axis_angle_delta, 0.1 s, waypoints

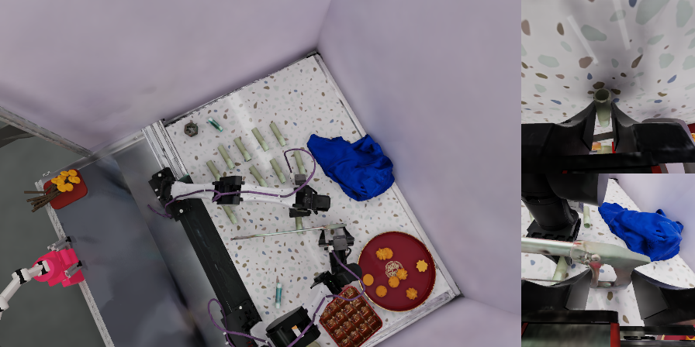R 453 -148 106, 46 87 -19, 88 -44 16, 70. L 381 -37 19, 1 0 -100, 89 -46 1, 25. Camera 219 -13 1434, 9 13 -99, 84 -54 0

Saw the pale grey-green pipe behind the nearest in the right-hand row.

right position: 0.7 0.1 4.7; rotation: 0.20 -0.98 0.06 4.1; gripper: 3.0
left position: 0.0 0.1 1.7; rotation: -0.24 -0.96 0.11 0.7; gripper: 0.0
